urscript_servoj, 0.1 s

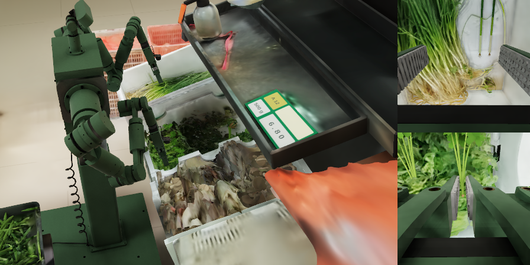R joints 124 -107 21 94 15 -115 -101, 311 -84 -54, 22 1 -97, -5 -100 -2, 8. L joints -110 -87 109 -139 -6 141 -23, 396 433 73, 30 0 -95, -2 -100 -1, 85. Camera 3 -1772 1399, 21 77 -60, 96 -26 0
servoj([2.1570, -1.8607, 0.3677, 1.6385, 0.2612, -2.0137, -1.7657]) # right
rq_move(230) # right
servoj([-1.9232, -1.5143, 1.9087, -2.4309, -0.1017, 2.4523, -0.3950]) # left
rq_move(0) # left

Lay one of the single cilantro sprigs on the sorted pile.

servoj([2.1694, -1.8749, 0.3802, 1.6497, 0.2676, -2.0447, -1.7661]) # right
rq_move(235) # right
